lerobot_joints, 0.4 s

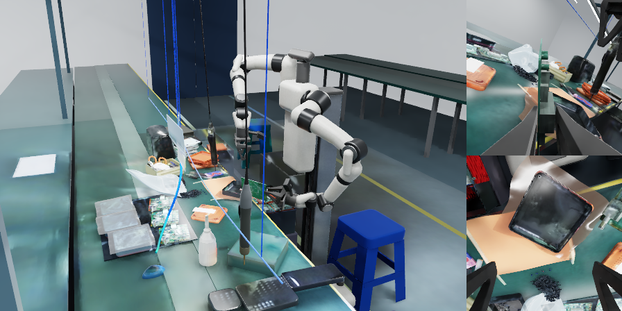R joints -82 53 -98 -131 -26 0 -63, 253 -55 190, 0 0 -100, 26 96 0, 88. L joints 27 74 -48 -107 57 -68 -35, 213 149 82, 72 -68 16, -67 -61 42, 16. Camera 917 1635 848, -32 -88 -34, -94 34 0
{"right_j1.pos": -82.3, "right_j2.pos": 52.8, "right_j3.pos": -98.5, "right_j4.pos": -130.8, "right_j5.pos": -26.1, "right_j6.pos": -0.1, "right_j7.pos": -63.0, "right_grip.pos": 98, "left_j1.pos": 27.2, "left_j2.pos": 74.2, "left_j3.pos": -47.9, "left_j4.pos": -106.9, "left_j5.pos": 56.6, "left_j6.pos": -67.5, "left_j7.pos": -34.5, "left_grip.pos": 18}

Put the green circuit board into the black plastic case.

{"right_j1.pos": -82.3, "right_j2.pos": 52.8, "right_j3.pos": -98.5, "right_j4.pos": -130.8, "right_j5.pos": -26.1, "right_j6.pos": -0.1, "right_j7.pos": -63.0, "right_grip.pos": 100, "left_j1.pos": 29.1, "left_j2.pos": 75.4, "left_j3.pos": -33.2, "left_j4.pos": -115.0, "left_j5.pos": -0.8, "left_j6.pos": -57.1, "left_j7.pos": 8.4, "left_grip.pos": 0}
